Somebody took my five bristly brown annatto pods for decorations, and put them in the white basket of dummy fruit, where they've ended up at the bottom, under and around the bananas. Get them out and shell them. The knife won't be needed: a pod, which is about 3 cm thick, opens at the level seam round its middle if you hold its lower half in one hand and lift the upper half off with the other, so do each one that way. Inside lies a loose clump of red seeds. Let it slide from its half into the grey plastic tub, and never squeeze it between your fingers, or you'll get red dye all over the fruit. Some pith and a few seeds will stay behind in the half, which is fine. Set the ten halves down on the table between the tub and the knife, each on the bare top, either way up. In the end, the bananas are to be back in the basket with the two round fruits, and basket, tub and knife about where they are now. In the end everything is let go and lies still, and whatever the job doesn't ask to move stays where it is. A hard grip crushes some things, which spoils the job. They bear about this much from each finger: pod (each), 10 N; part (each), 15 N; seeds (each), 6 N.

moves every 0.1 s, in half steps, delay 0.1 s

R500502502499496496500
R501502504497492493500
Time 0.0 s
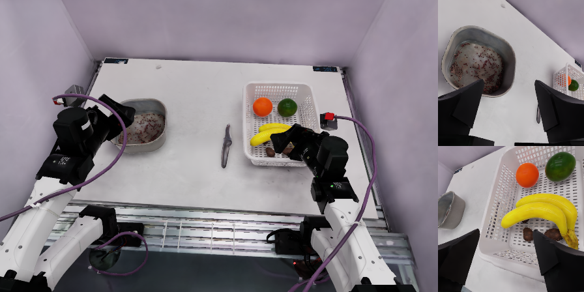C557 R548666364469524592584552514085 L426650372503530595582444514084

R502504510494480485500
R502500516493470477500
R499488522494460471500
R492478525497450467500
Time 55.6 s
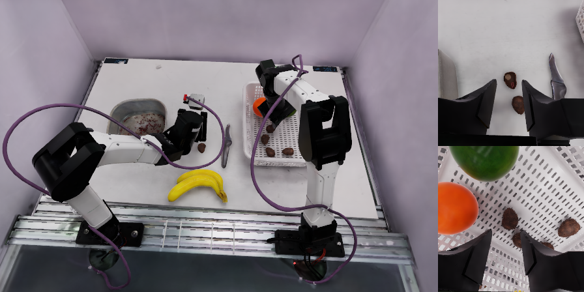C557 R547692396530593523559501419046 L479684387516542589598500482043

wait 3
R502506498500502498500
R507516495501506494500
R509520493501508492500
R509520493501506492500
R509520493499506492500
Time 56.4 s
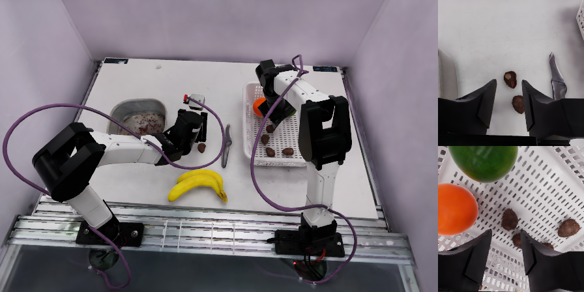C557 R548693395531592523558501418046 L479684387516542589598500482043

R509518495501504494500
R507516497501504496500
R507516497
R505516497
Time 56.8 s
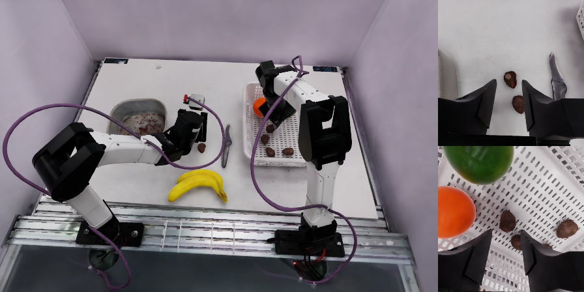C557 R548693395532592523557500418046 L479684387516542589598500482043

R505514497
R502510500
R502504502
hold
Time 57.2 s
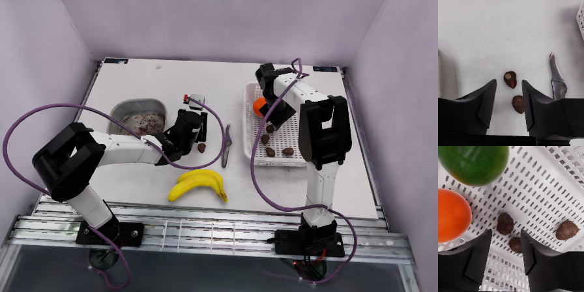C557 R549694395534592522556499417046 L479684387516542589598500482043

hold
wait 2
R498506498
R496508499
R496514497498500500495
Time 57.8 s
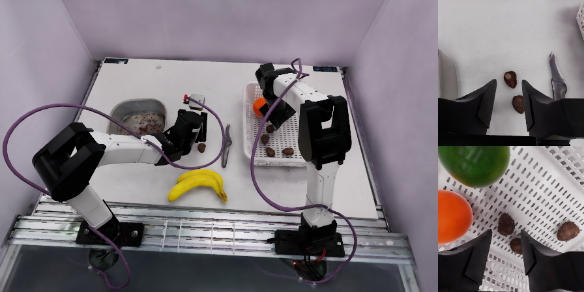C557 R549695395534591522556500417046 L479685387516542589598501482043

R494516499500498500495
R494512499500498500494
R494512499
R493510503
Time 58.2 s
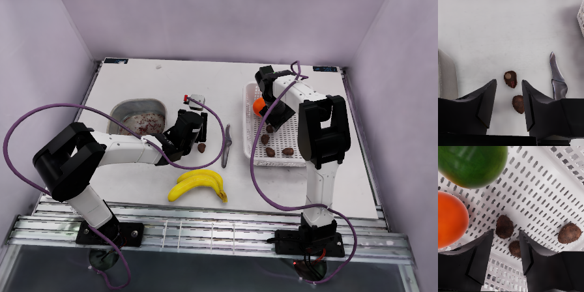C557 R549697395534591522556499417041 L479685387516542589598501482043

R494510501
R494508501
R494506501
R494502501
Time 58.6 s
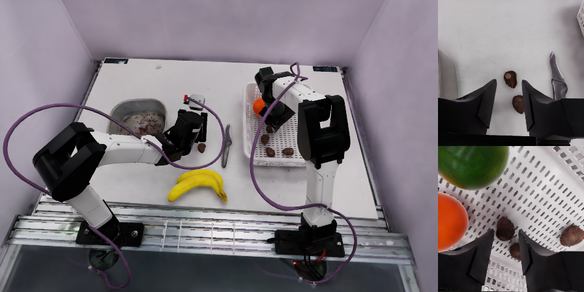C557 R549699395534591522556499417040 L479685387516542589598501482043

R494502499
R494500497
R494500497
R494498499
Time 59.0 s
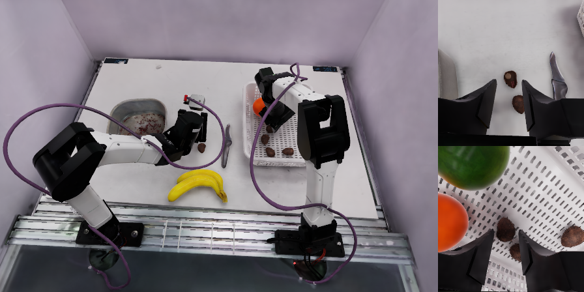C557 R549699395534591522556499417040 L479685387516542589598501482043

R494498499
R494498499
hold
hold
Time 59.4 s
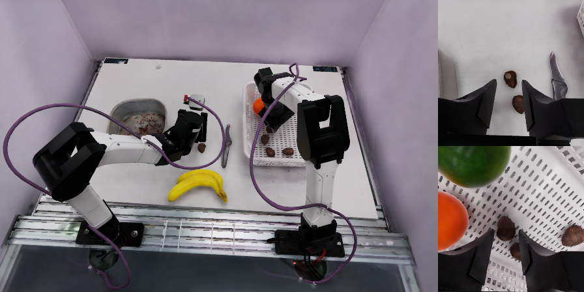C557 R548699395534591522556499417040 L479685387516542589598501482043

hold
hold
R502498500500500500491
R502498500500500500491
R502498500500500500488
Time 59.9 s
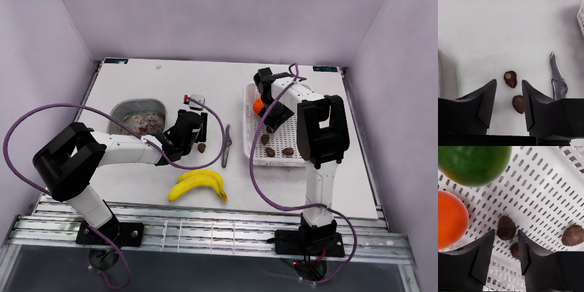C557 R548699395534591522556499417035 L479685387516542589598501482043

R500498500500502500494
hold
hold
hold
R502498500500500500506
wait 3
R500488500
R500480500
R498450500497496504500
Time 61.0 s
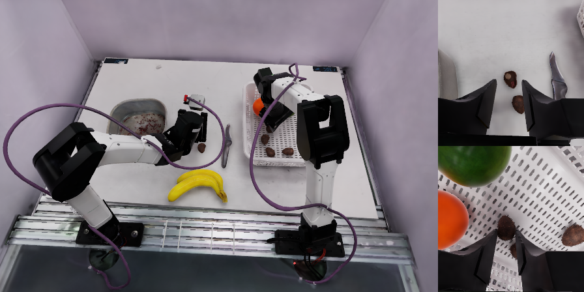C557 R548699395534591522556499417030 L479685387516542589598501482043

R494420501497492510500
R493424503498492510500
R489418492496488516500 L500498498502502500500
R483414481491484519500 L503496496
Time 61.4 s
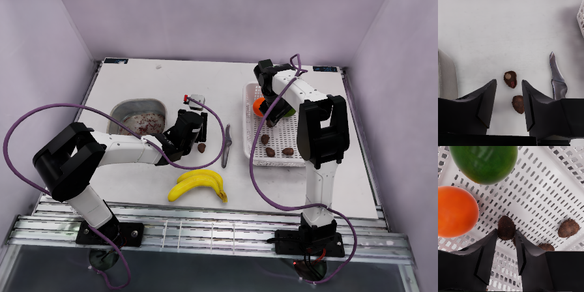C557 R547692396533592523558499418030 L479685387516542589598501482043

R479398479490482523500 L503494494
R471386477492480527500 L511482483508508501507
R464390468490480529500 L514470474514512500507
R462400460488480526500 L517462470518514501505
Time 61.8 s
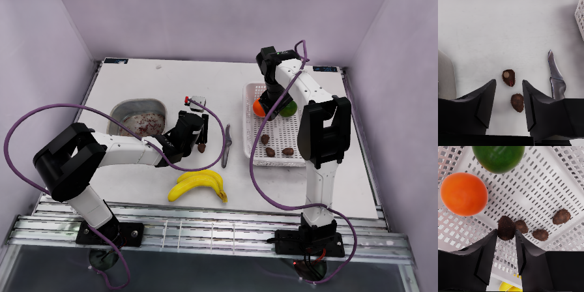C557 R545680396525594522563501422030 L480686385518542589598501480047

R447416447486478528500 L522438463527516498500
R434434439486476528500 L529420458533518497500
R432450439486478528500 L527422458533518497500
R417460437488476528500 L523428455533518497500
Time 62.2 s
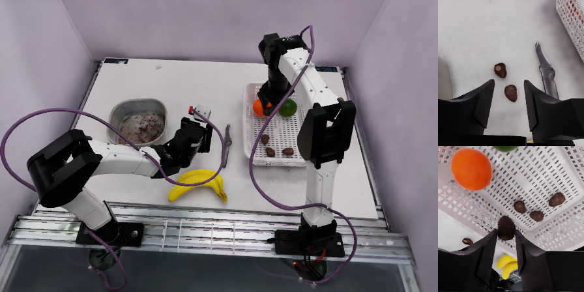C557 R539670390514598516568502427030 L485682376529534589594506467049

R406462437491476529500 L519436454533516497500
R404464439493478529500 L516442450533516497500
R403470436493478531500 L519444442533518497500
R405482433491480531500 L517446442535516495500
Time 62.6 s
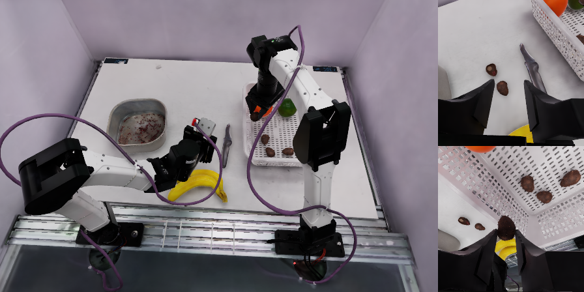C557 R526668384504599514575506434030 L489678367539523589590512457049

R409492433489482531500 L515446442535516495500
R409502435489484531500 L514452451533514495500
R411506448493484533500 L513452466529512492500
R416504457497486532500 L512456477526508492500
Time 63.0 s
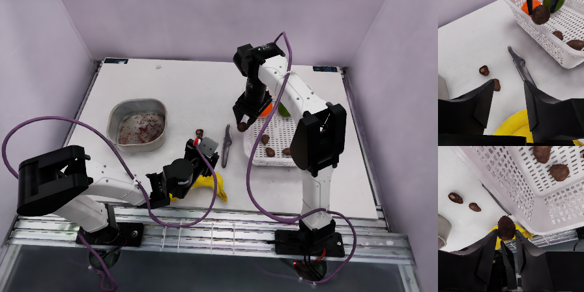C557 R517670375497600506580506440030 L491676358548514587585518450049

R428498469499490530500 L511464483519506493500
R437494478502492529500 L511480496515504496500
R444490481502494527500 L509488505510502498500
R450490482502494525500 L508492511508500499500
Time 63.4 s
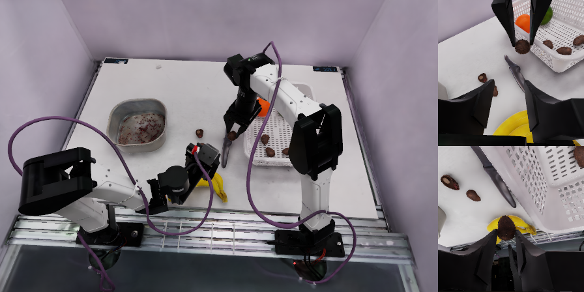C557 R509675370490599502582510444030 L494673355552504585583520448049

R454486483503494523500 L508494511
R458484483501494520500 L509490509
R462482484501494520500 L511488510505502497500
R466482485501496518500 L512488516
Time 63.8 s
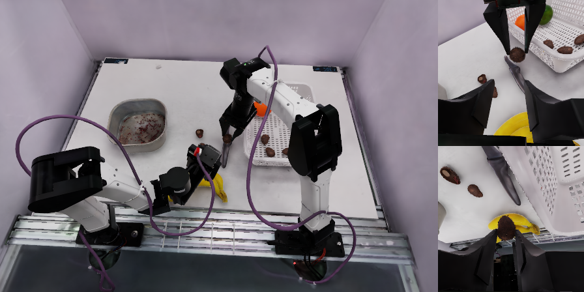C557 R506676369487599502583512446030 L494674355552504585583522448049

R470484485501496518500 L513488520
R472482486502496516500 L513488520
R474480488502496516500 L514484516
R477476490502498516500 L516478513503502494500
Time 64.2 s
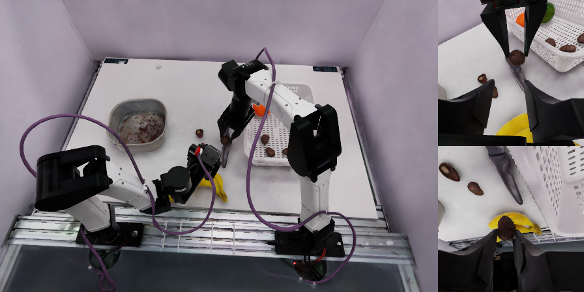C557 R504677368485599501583513446030 L494676356552504585583523449049

R479476491502498516500 L517476511503502494500
R479478491502498516500 L515476510503502494500
R479478491502498514500 L513480510
R483478491502498512500 L511482510
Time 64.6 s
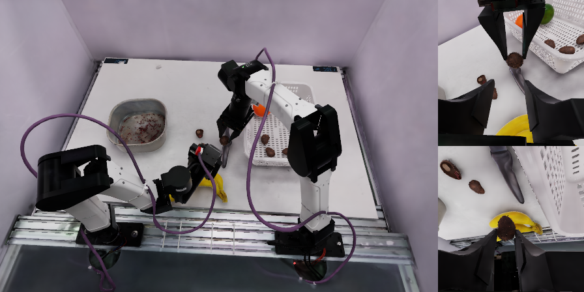C557 R503677368483599501583515447030 L495675357552504585583522448049

R487484494500498510500 L511484510
R492494497 L507490505
R498502498 L504496503
R500506500
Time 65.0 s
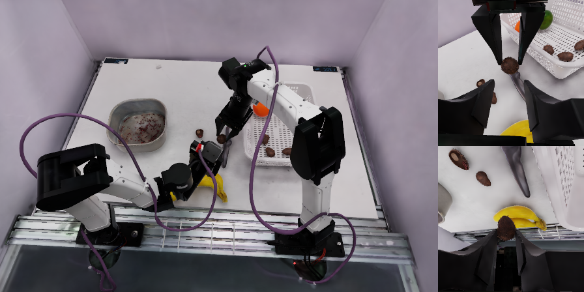C557 R501673367477597502583520447030 L496673358553502585583521448049

R502506500
R502506502
R504506503
R504506503
R502506502
R502506502
R502506502
R502506502
R502506502 L501502504
R502504502 L505502507
R502506502 L510506516
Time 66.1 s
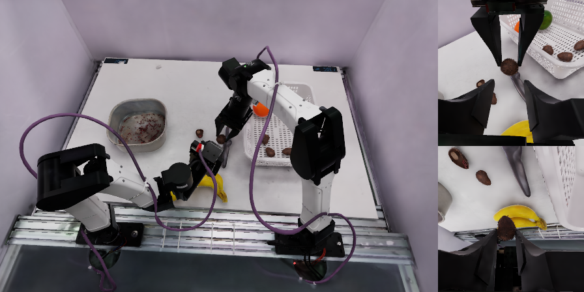C557 R501674367477597502583520447030 L496673358553502585583521448049

R502504502 L515506521
L513506518
L514502514500502498495
L514500512502504498495
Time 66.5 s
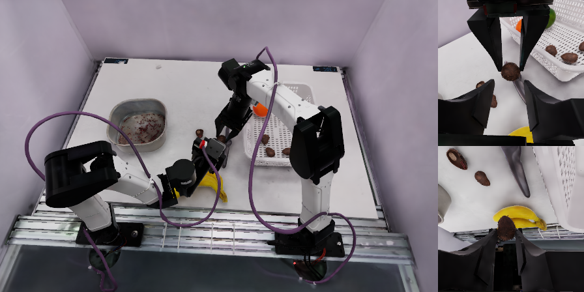C557 R501674367478597501583519447030 L497674361552503585583522449049

L514500512502502498494
L512498512503502496495
L511496510
L511494510
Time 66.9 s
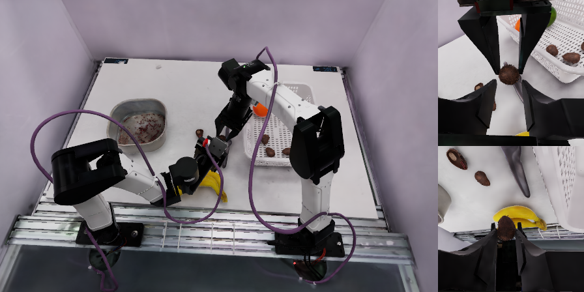C557 R501674367478597501583519447030 L499676364552504585583523448041

L509494509
L509494507
L508492503
L506490501
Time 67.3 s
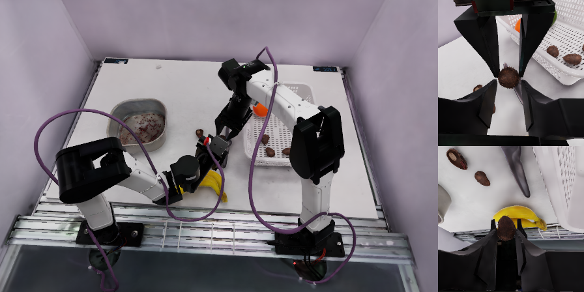C557 R501674367478597501583519447030 L500676365552503585583523448041

L504490499
L504492501
L504490501
L504492501
L502494500
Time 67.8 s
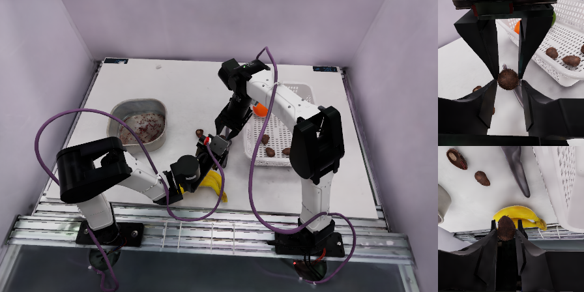C557 R501674367478597501583519447030 L500676365553502585583522448041

hold
hold
hold
hold
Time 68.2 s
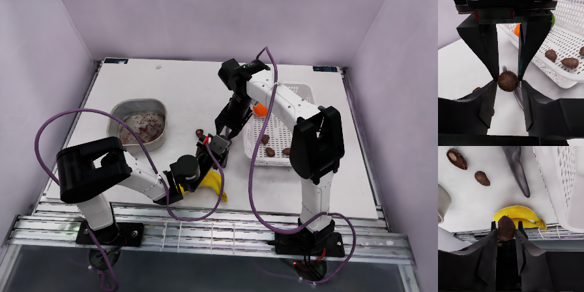C557 R501674367478597501583520447030 L500675365553501585583521448041

L500502500500500502495
L500502500500500502495
L500502498500500502494
L500502498498500502494
L500502498498500502495
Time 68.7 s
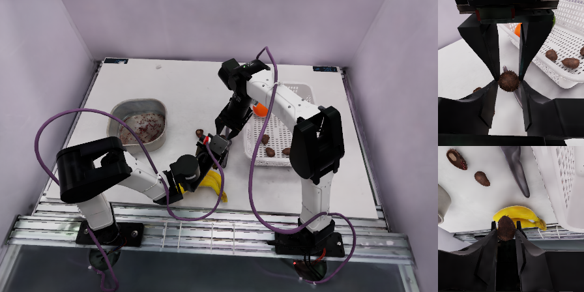C557 R501674367478598501583519447029 L500675365553501585583521448038

L500502498498500502495
L500502498498500502507
hold
hold
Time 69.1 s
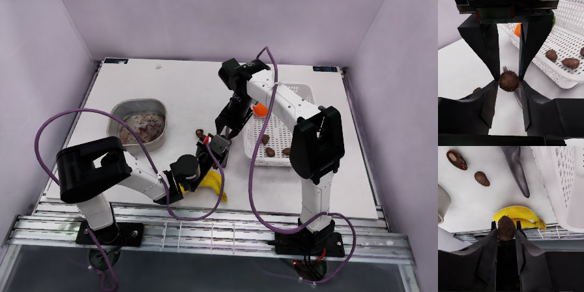C557 R501674367478598501583519447029 L500675365553501585583521448038

hold
L498502498
L498502498
hold
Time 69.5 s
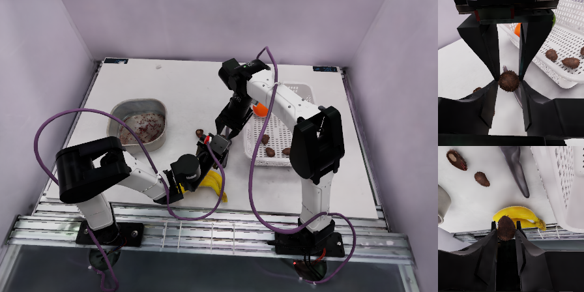C557 R502674367478598501583519447029 L500675365553502585583522448038

hold
hold
hold
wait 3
L498502500500500500514
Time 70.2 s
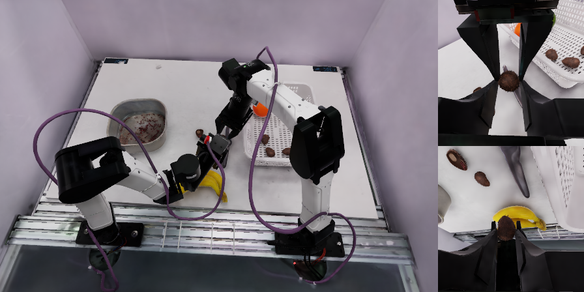C557 R502674367478598501583519447029 L500675365553502585583522448038

hold
hold
L498498500503500496494
L498496500503500496494
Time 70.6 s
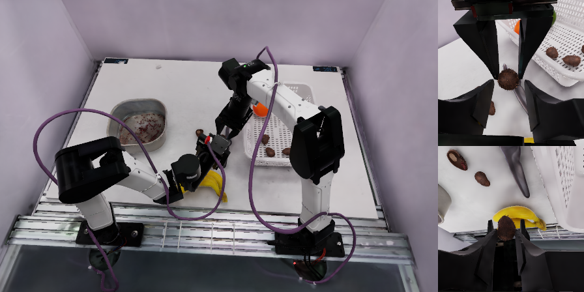C557 R501674367478598501583519447029 L500676365553503585582523448050

L498496500503500496494
L500496500
L502496500
hold
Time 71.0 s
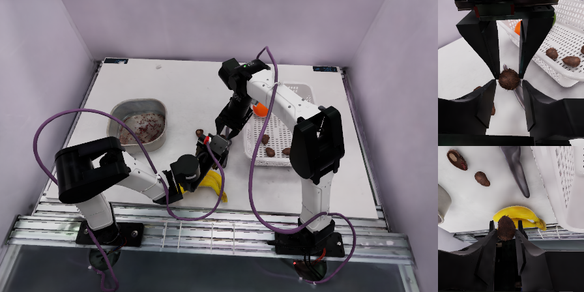C557 R501674367478598501583519447029 L500675365553502585583522448044

L500502500
L498506498
L497506495
L497506493
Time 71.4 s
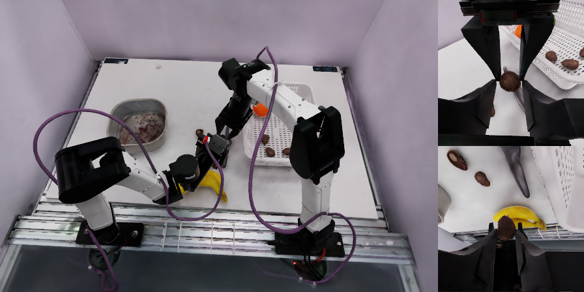C557 R501674367478598501583519447029 L500674365553501585583521448044

L499504496
L500504498
L502504500
L504504503
L504504503
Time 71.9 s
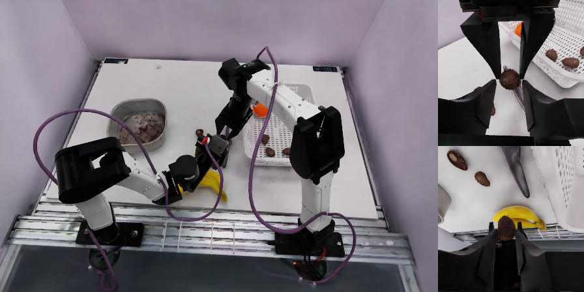C557 R501674367478598501583519447029 L500675365553501585583521448044

L502504502
hold
hold
hold
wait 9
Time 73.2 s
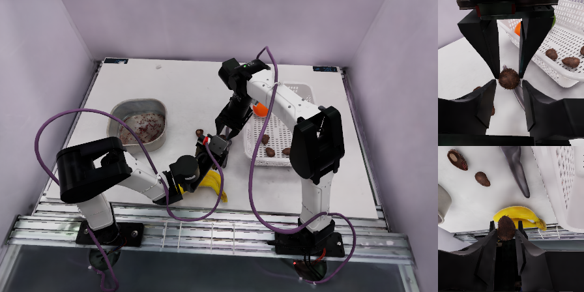C557 R501674367478598501583519447029 L500675365553501585583521448044

hold
hold
hold
hold
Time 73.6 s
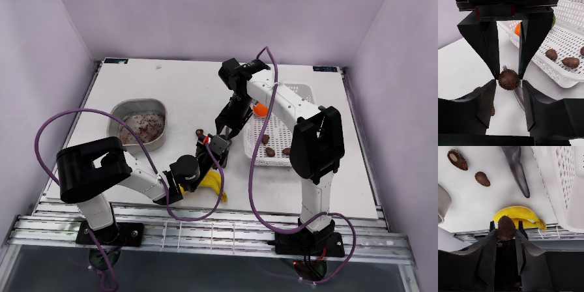C557 R501674367478598501583519447029 L500675365553501585583521448044

hold
L500500500500500500495
L500500500500500500495
L500500500500500500494
L500500500500500500494
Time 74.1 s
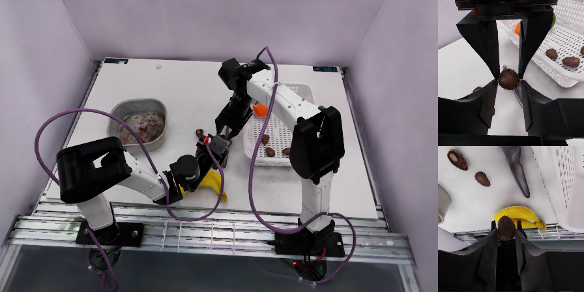C557 R501674367478598501583519447029 L500675365553502585583522448039

L500500500500500500494
L500500500500500500494
L500500500500500500494
L500500500500500500494
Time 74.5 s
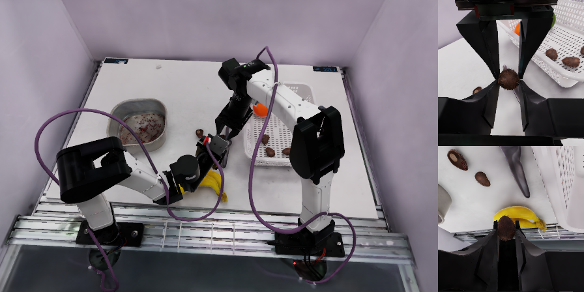C557 R501674367478598501583519447029 L500675365553502585583522448031

hold
hold
hold
L500500500500500500507
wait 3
R502498500
R502496500
R506488503
R511480506
R516468513 L493500503
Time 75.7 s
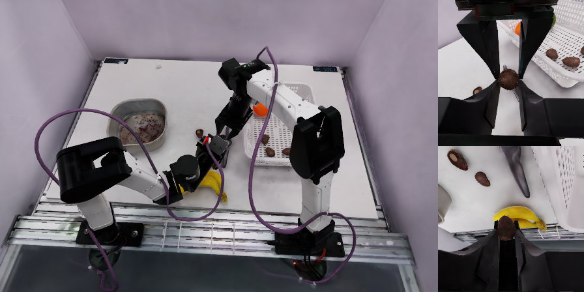C557 R501674367478598502583520447029 L500675365553502585583522448030

R522456516 L487500504
R522458514 L462502510498498500500
R525474508 L437502517496494497500
R522492501490498497500 L410502523495488495500
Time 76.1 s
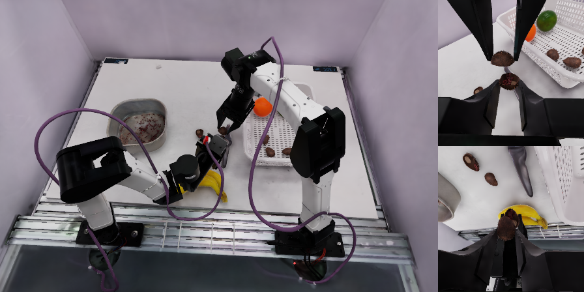C557 R503667370477597506582523447029 L498676366552502586583522449030

R516502498490496497500 L403492524496486489500
R512502498492496497500 L410488519494486485500
R503508496497494495500 L412492519492484485500
R494512497501492494500 L410494519493482483500
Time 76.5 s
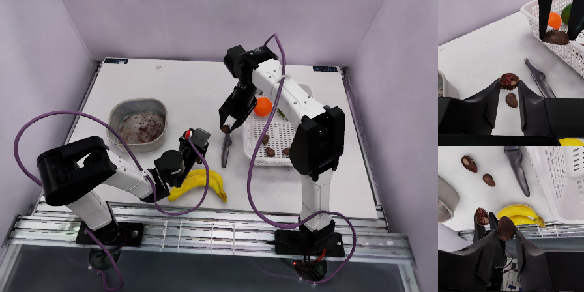C557 R504666371478597504582521447029 L482676371541503591589519459030

R488520496503490492500 L408498518490482484500
R492520499503490492500 L434504510492488487500
R478534497508486489500 L436504508492488489500
R469548493513482484500 L432508510492488489500
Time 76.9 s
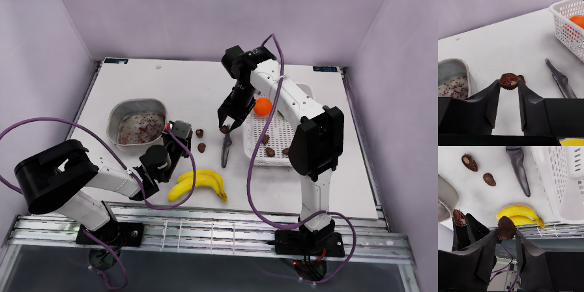C557 R503667370479598505584521449029 L471674375532503595594514468030

R459562492517478480500 L413510515490482488500
R468552495515482484500 L432506510492486489500
R467552501517482484500 L436508506492488489500
R469556505519484481500 L434514508490490488500
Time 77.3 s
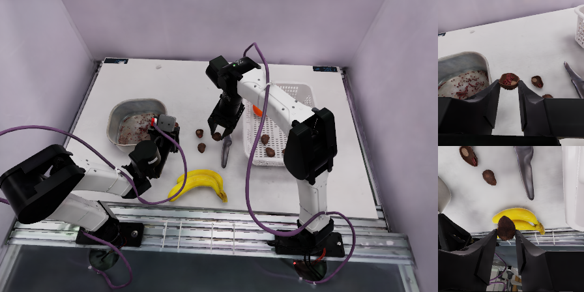C557 R496672368483598510589519459029 L459673379522504598597508478030

R461566502522480477500 L413518513487484490500
R468558499517484480500 L438514507489490490500
R467560501519482481500 L443516503485494492500
R469560505523482479500 L441524505477498494500
